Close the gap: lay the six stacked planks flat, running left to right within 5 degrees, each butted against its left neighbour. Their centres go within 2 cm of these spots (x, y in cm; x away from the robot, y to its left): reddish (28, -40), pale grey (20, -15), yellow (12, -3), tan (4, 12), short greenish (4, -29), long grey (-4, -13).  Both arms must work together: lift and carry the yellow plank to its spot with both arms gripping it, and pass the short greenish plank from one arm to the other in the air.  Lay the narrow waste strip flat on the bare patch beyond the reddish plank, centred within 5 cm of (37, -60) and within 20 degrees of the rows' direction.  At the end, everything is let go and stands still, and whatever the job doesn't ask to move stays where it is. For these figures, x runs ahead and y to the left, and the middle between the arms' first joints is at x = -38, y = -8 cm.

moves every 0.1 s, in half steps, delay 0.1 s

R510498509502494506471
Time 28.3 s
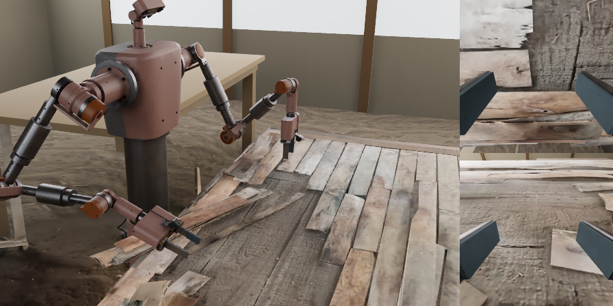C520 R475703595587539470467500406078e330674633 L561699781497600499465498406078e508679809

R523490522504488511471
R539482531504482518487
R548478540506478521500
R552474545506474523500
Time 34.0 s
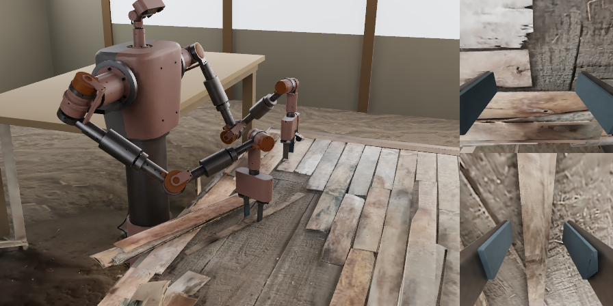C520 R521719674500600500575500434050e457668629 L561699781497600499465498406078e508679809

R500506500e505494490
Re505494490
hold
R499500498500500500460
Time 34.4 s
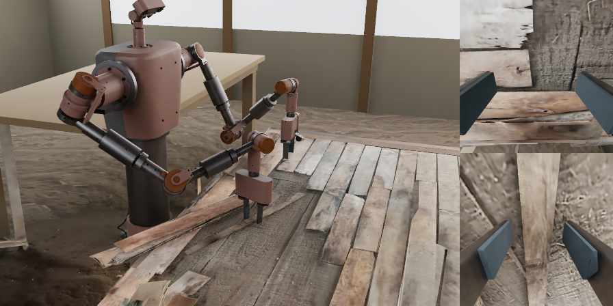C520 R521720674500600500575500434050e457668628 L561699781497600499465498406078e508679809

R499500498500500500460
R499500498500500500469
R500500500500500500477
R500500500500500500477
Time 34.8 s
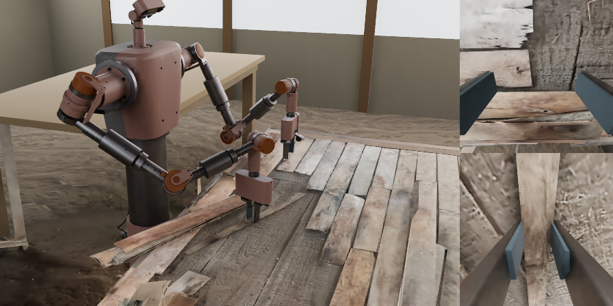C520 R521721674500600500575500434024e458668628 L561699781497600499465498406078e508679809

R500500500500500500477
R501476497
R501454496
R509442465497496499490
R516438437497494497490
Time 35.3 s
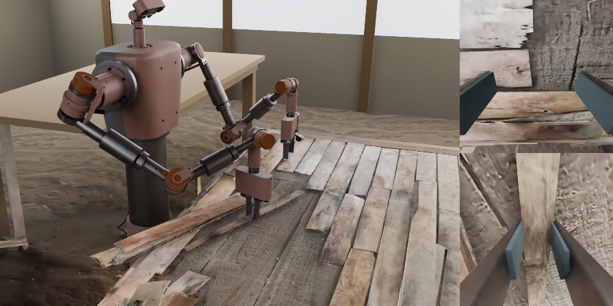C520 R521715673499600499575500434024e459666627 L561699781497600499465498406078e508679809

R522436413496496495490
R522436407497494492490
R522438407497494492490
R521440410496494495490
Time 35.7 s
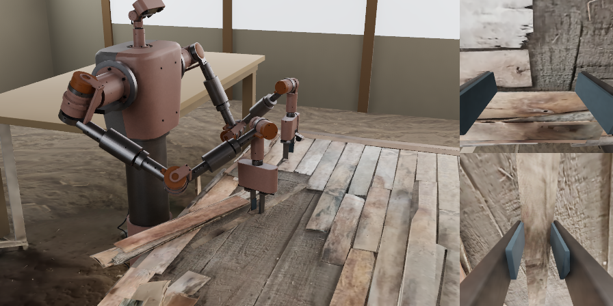C520 R525703656503600497578496438024e461661616 L561699781497600499465498406078e508679809

R518452426497496497490
R515462441499498496490e500490481
R508480469e497502499
R504490492
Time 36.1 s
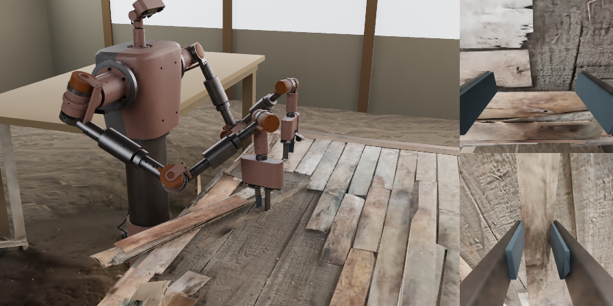C520 R528694642506600495580493441024e462657609 L561699781497600499465498406078e508679809

hold
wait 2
R505500496e500500500
R521496482501502496490e501498497
R542492462504502492490e500496494
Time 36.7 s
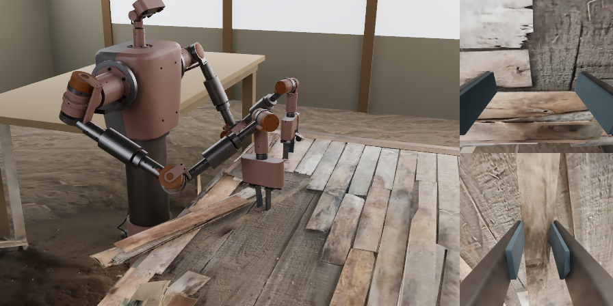C520 R529693641506600495580492441024e462657608 L561699781497600499465498406078e508679809

R561488438504502488490e500494489
R573486414505506485490e500492487
R579486393505506483490e501490485
R579488370505506483490e501488480
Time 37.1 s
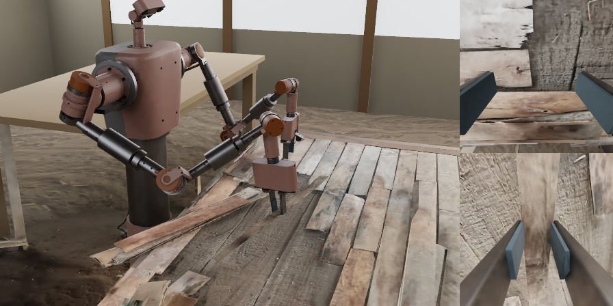C520 R544691625517599498579485440024e462656606 L561699781497600499465498406078e508679809

R573492348503504484490e501484478
R563500333498504484490e500484477
R548510326495504487490e499484475
R530520323494500489490e499482473
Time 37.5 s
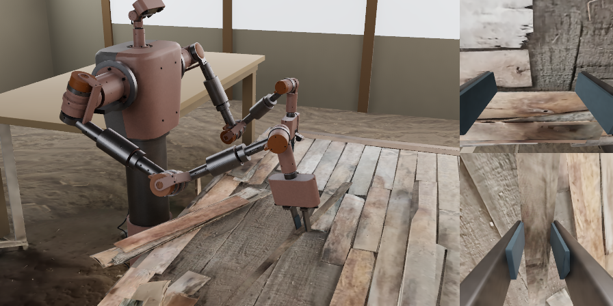C520 R556690596527596497577477440024e462653603 L561699781497600499465498406078e508679809

R514530327493496492490e497482473
R499542337492494496490e497482473
R488550354491492499490e496482472
R480552373491488499490e494484472
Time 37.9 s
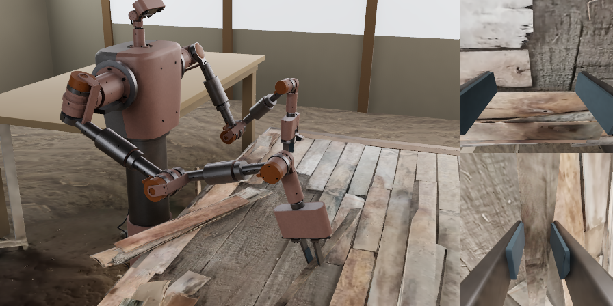C520 R559698562531595492579469447024e462650597 L561699781497600499465498406078e508679809

R475554394492486501490e493486475
R476554415494486502490e496484476
R478550433494484502490e496484478
R482542449494484502490e495488480
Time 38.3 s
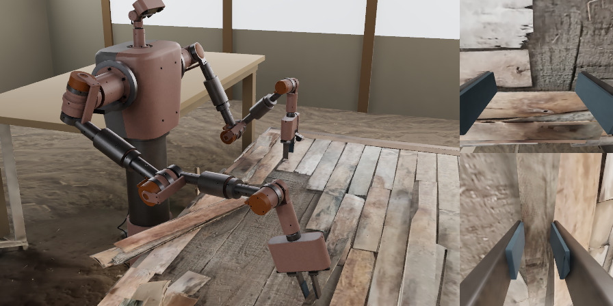C520 R555709541532594489585467459024e461647592 L561699781497600499465498406078e508679809

R487534464496486501490e495490485
R492524477498490501490e496494489
R496514489e498498494
R499504496e498502501
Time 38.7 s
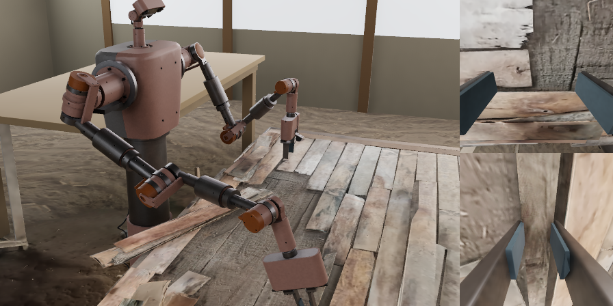C520 R552715534532594489589467468024e460644589 L561699781497600499465498406078e508679809

hold
hold
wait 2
R501502497497498499490
R503504497
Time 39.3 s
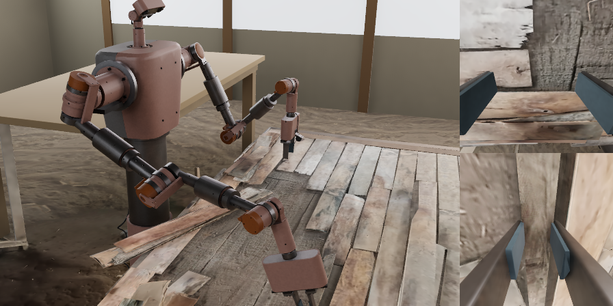C520 R552715534532594489589466469024e460644589 L561699781497600499465498406078e508679809

R504508499
R502512499
R500510500
R500508500
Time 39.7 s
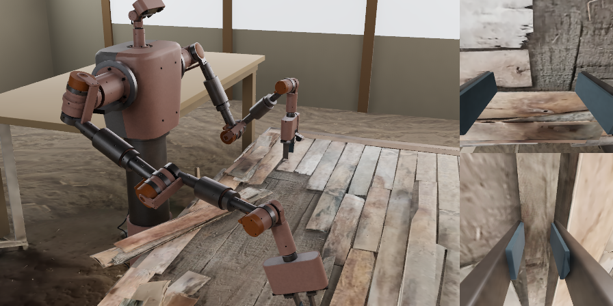C520 R553717534532594489589466470024e460644589 L561699781497600499465498406078e508679809

R499508498
R500510500
R500510500
R500500500
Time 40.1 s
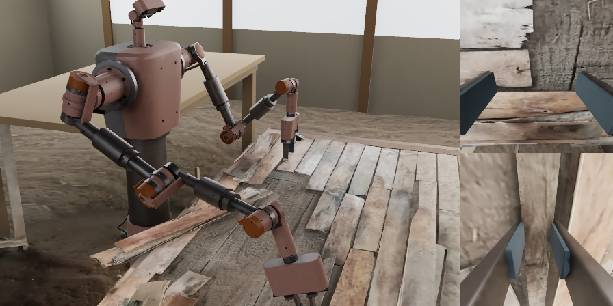C520 R553718534533594489589466470024e460644588 L561699781497600499465498406078e508679809

R500500500
R498502501
R498498501
hold
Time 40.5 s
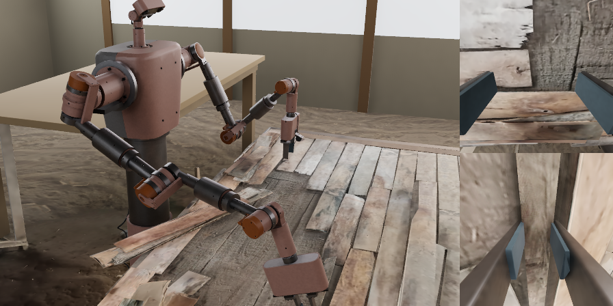C520 R553718534533594489588465469024e460644588 L561699781497600499465498406078e508679809

hold
hold
hold
R499502503500500500514
R501500504500500500505
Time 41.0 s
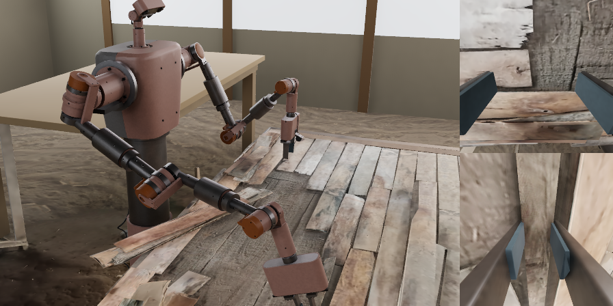C520 R553718534533594489588465469026e460644589 L561699781497600499465498406078e508679809

R501478502
R499458503
R494438513
R489430523501502502500
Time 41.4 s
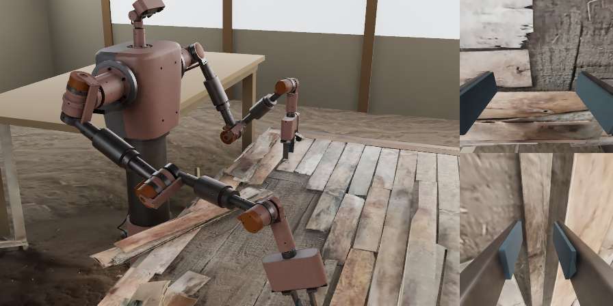C520 R552713534532594489589466469030e460646591 L561699781497600499465498406078e508679809

R473434550501506504540
R462438571501508504540
R458446579501508504530
R461446576501508504509
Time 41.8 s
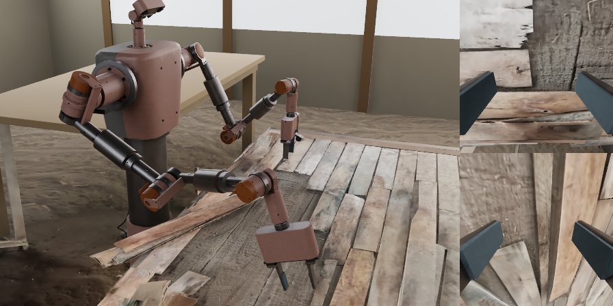C520 R546699545529595489588469464073e461652600 L561699781497600499465498406078e508679809

R469456562501506504500
R477464549501504504500
R487482524
R496494508
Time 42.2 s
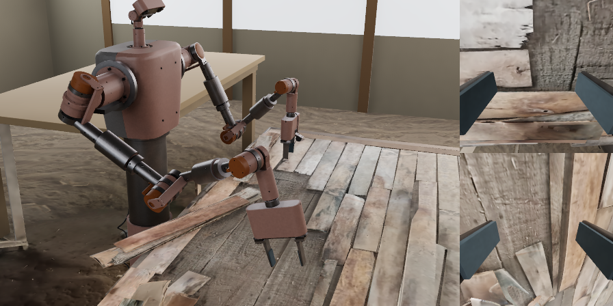C520 R540691556526596489587472460078e461657607 L561699781497600499465498406078e508679809

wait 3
R502498499e498502501
R505494507501502497500e498504501
R507488514501506496500e496506501
R510482522500508494500e494508502
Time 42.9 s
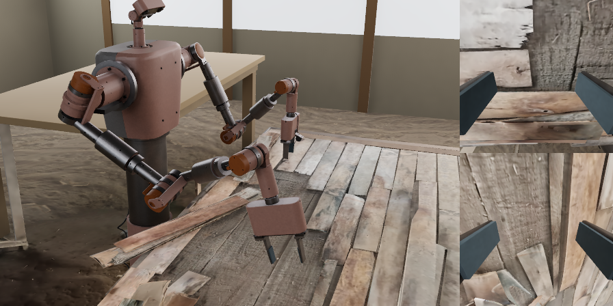C520 R540690558526596489587471459078e461657608 L561699781497600499465498406078e508679809

R513478529501510491500e494510500
R514474540503512490500e492510501
R516472550503512490500e492510501
R517470560503512490500e491512499
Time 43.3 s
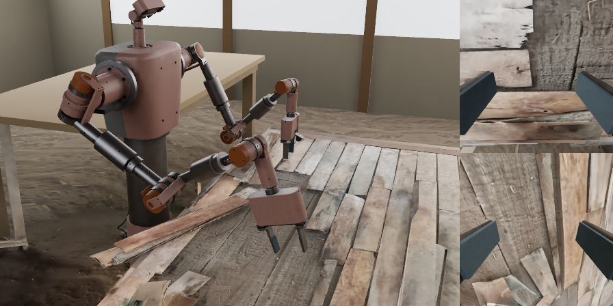C520 R543684566532594488579466449078e459660608 L561699781497600499465498406078e508679809

R515472571505512490500e489514500
R511474583507512491500e487516500
R507480595507512491500e487516500
R500486606508510493500e485518499
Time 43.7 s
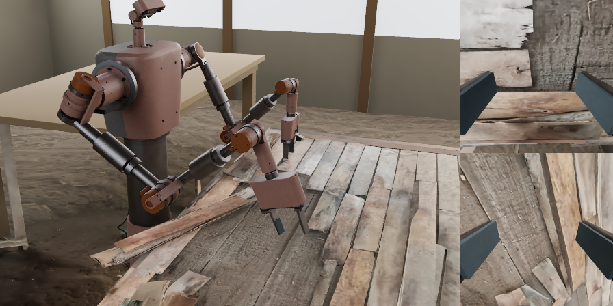C520 R546679583538592490570464438078e457663608 L561699781497600499465498406078e508679809

R491494616509506495500e485518499
R483500623510504499500e484518497
R472510629511504500500e484518497
R458518632511504502500e482518498
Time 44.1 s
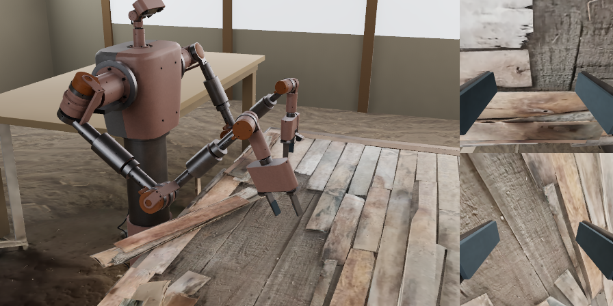C520 R542678608539592495565468431078e453666608 L561699781497600499465498406078e508679809

R444528635511502507500e482518498
R432536631510500509500e482516498
R421542624507498513500e482516496
R410546615506498517500e484516497
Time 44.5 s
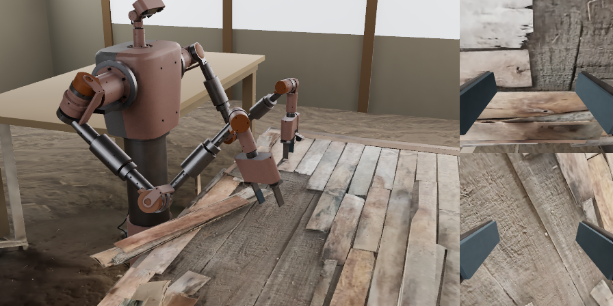C520 R531684631535594501564477427078e450670608 L561699781497600499465498406078e508679809

R400548606506500517500e484514497
R395550593504500518500e482514496
R391550582501498521500e483514495
R391546569499498522500e486512497
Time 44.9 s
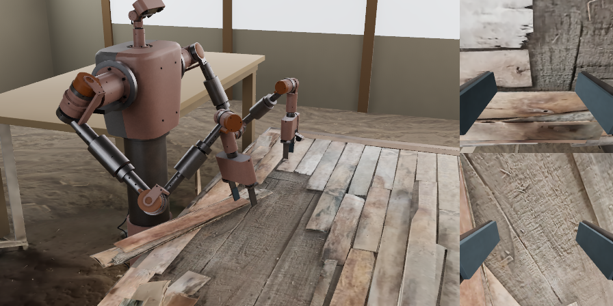C520 R508694654521598505565490424078e446673607 L561699781497600499465498406078e508679809

R394542555499498520500e483512495
R400538542498498518500e483510495
R410534532497498516500e485510495
R421528524496500512500e488508496
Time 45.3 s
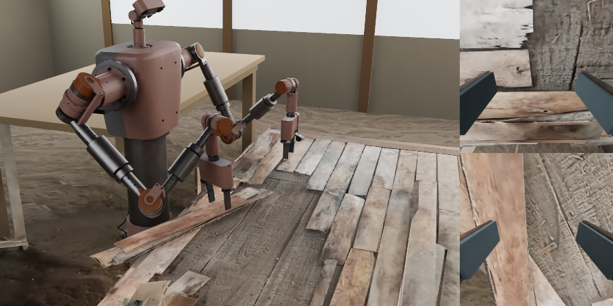C520 R488702664508600504565498424078e444675607 L561699781497600499465498406078e508679809

R436522517495500510500e492506496
R453514511496498508500e495504498
R472508506e497502497
R488504502e497500499
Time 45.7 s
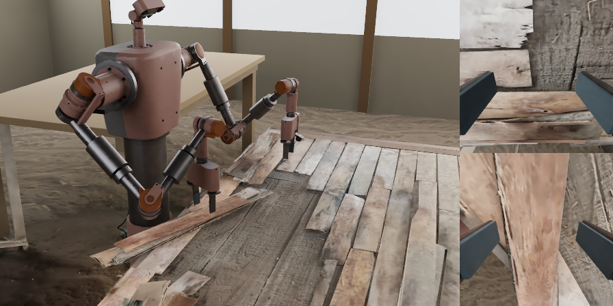C520 R478705667503600502565500424078e443676606 L561699781497600499465498406078e508679809

hold
hold
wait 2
R500508500e497502499
R498524501501500502500e490506497
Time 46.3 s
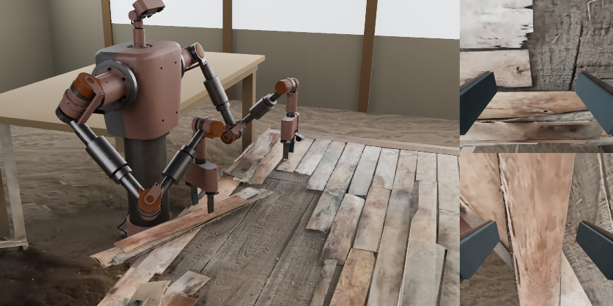C520 R478705667503600502565500424078e442676606 L561699781497600499465498406078e508679809

R498528501e488508496
R500516500e494504500
R500504500
hold
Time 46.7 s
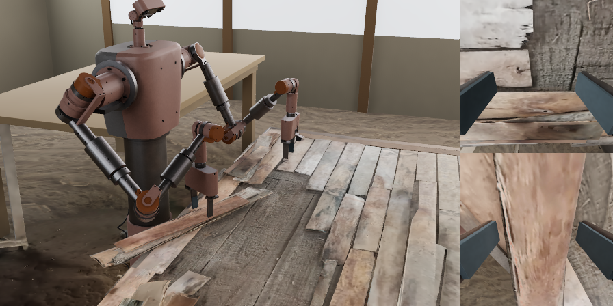C520 R478709667502600502566500425078e440677605 L561699781497600499465498406078e508679809

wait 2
R501500497
R503500497
R502506499
R500510500
R499512498
R500512500
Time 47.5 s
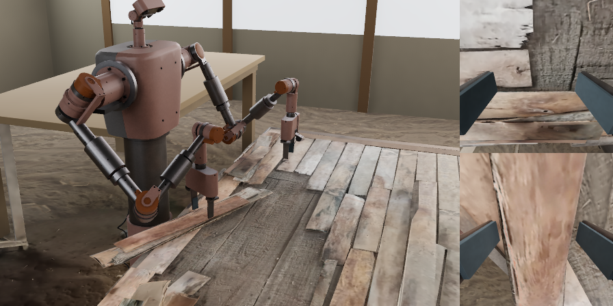C520 R478710667502600503566500425078e440677605 L561699781497600499465498406078e508679809

R500510500
R500506500
hold
hold
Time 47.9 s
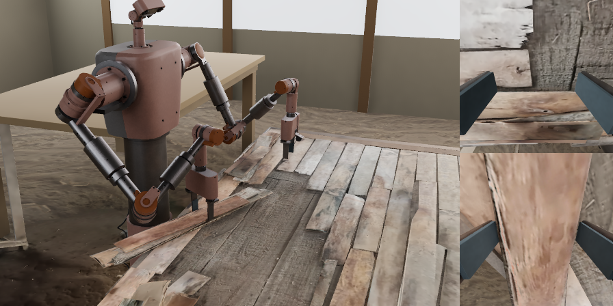C520 R478712667502600503566500425078e439678605 L561699781497600499465498406078e508679809

R500500500498500501460
R500500500500500500460
R500500500500500500460
R499502498500500500460
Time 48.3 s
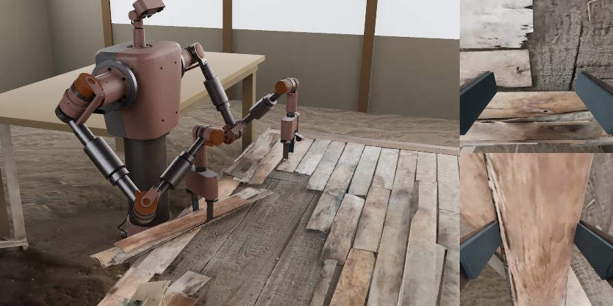C520 R478712667502600502566500424071e439678605 L561699781497600499465498406078e508679809

R500500500500500500460
R502480499
R502462499
R519452487500496500490
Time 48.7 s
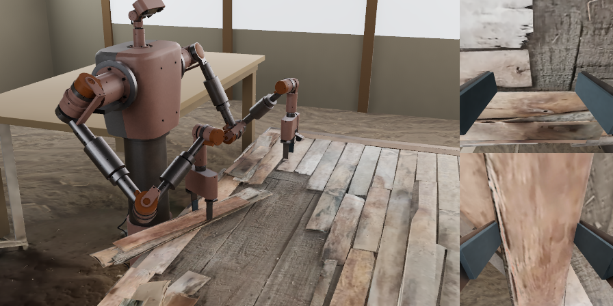C520 R477711666501600501565500424071e440677604 L561699781497600499465498406078e508679809

R535448475500494500490
R552446462499492498490
R562448454499490498490
R565448451499490498490
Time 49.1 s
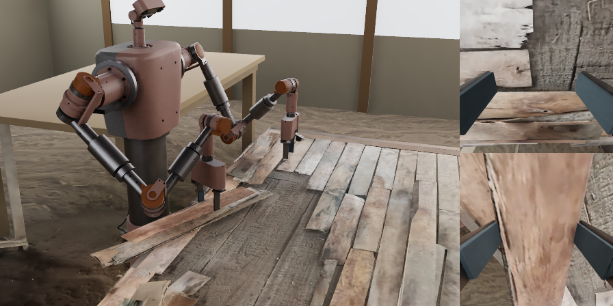C520 R487699660502600502571500430071e448670602 L561699781497600499465498406078e508679809

R565446449497492499490
R562448452497492499490e531464491
R558452456500492500490e527470497
R545462467500494500490
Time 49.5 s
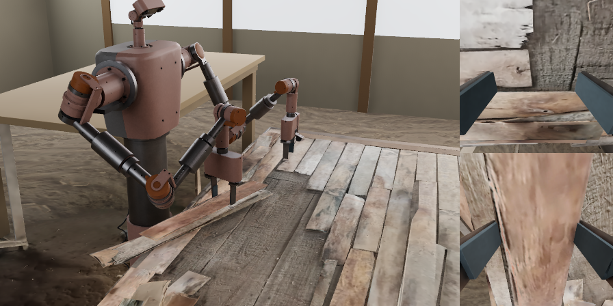C520 R497690651502600500576499435071e454662599 L561699781497600499465498406078e508679809

R537470474
R518484485
R506494494e500504506
Re497508510
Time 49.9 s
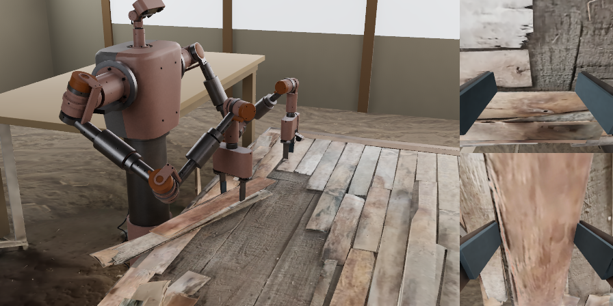C520 R504685646502600500577498436071e457658598 L561699781497600499465498406078e508679809

hold
hold
hold
R508500499502498499490e501500502
R530496496505500496490e504498505
